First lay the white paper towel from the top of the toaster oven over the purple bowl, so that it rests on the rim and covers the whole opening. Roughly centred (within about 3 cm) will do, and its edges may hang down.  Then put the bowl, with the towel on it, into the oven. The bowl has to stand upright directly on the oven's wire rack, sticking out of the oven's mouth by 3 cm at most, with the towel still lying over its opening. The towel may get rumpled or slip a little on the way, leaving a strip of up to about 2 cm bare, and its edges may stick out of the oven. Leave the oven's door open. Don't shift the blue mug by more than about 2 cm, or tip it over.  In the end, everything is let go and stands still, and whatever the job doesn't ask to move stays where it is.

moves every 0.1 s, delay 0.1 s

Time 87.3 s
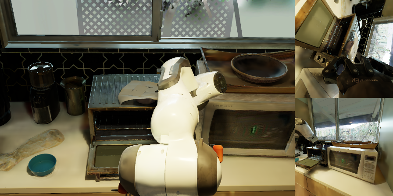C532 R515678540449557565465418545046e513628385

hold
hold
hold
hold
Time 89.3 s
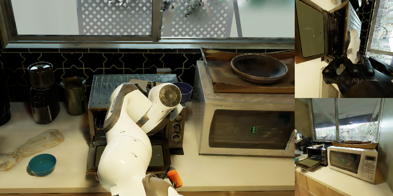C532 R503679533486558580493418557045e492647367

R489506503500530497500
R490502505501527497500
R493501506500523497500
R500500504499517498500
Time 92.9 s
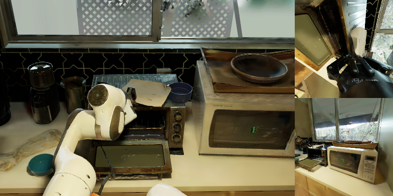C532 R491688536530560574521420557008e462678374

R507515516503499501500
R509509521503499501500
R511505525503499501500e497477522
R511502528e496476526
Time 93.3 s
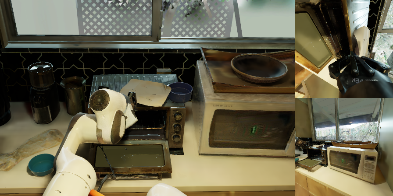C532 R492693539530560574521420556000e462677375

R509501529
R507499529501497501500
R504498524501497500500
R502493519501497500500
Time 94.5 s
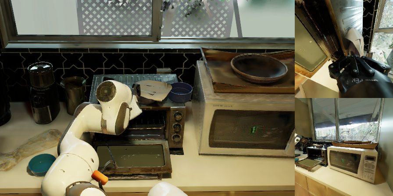C532 R495688547528559576523419554000e461670383

R502499504
R502499504
R501499504
R500499502
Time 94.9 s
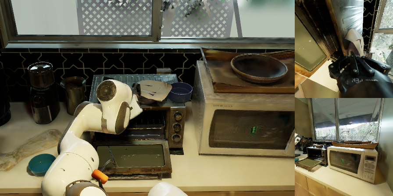C532 R495687547528559576521419555000e460669384

R500500501
hold
hold
hold
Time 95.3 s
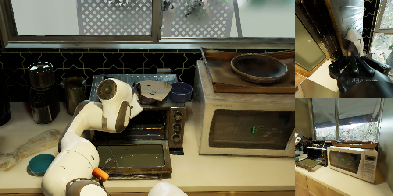C532 R495687548528559575521419555000e460668385

hold
R500496498501500500522
R500492498501500500522
R500492498501500500518
R500494498500500500509
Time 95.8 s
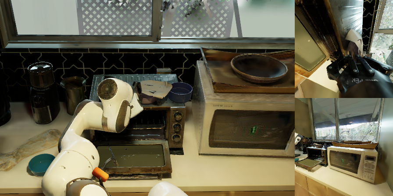C532 R495686548528559576521419555018e460668385

R500497498
R500499498
hold
hold
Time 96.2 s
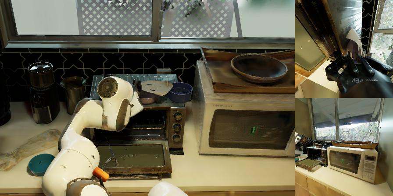C532 R495685548528559576521419555022e461668385

hold
hold
hold
hold
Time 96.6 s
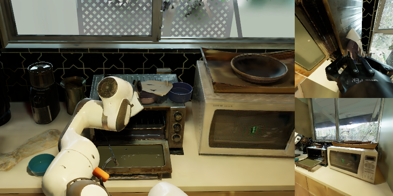C532 R495685548528559576521419555022e461668385

hold
hold
hold
hold
hold
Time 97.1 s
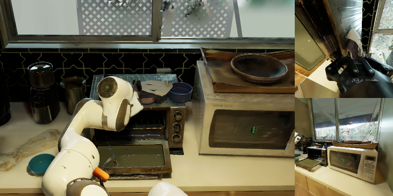C532 R495685548528559576521419555022e461668385

hold
hold
hold
hold
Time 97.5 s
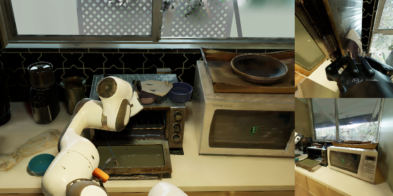C532 R495685548528559576520419555022e460668384

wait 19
R501500504
R502499507
R502499508
R503500510499501500500
R504502513
R502502513
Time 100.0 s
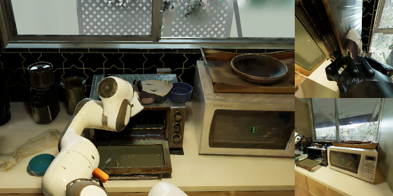C532 R496685548529559575521419555022e460669385

R500504513498500500500
R498506514
R497505513
R496504512
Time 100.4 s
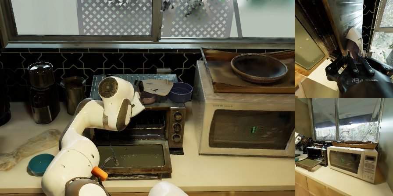C532 R498686549530559575521420555022e460669386

R496501511
R496500511
R495500511
R496500511
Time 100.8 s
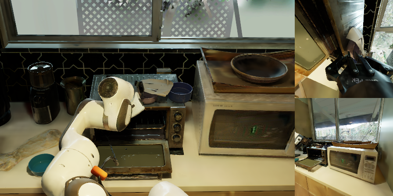C532 R498687549530560574521420556022e459669387

R496500510
R498499507
R499499504
R499499502
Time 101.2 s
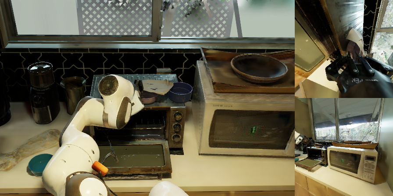C532 R497687551529561574522421557022e459667389

hold
hold
hold
R501500498
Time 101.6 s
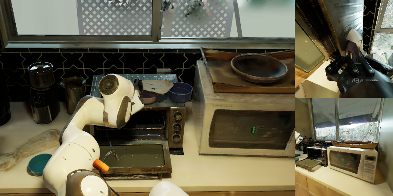C532 R497687552529561574522421556022e460666390

R501500498
R501500498
R501500498
R501500498
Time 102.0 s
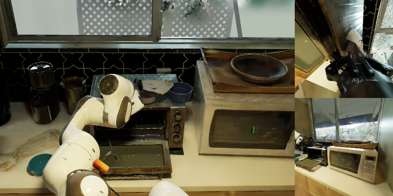C532 R496687552529561574522420557022e460666390

R501500498
R501500498499500500478
R501500498499500500478
R501500498499500500482
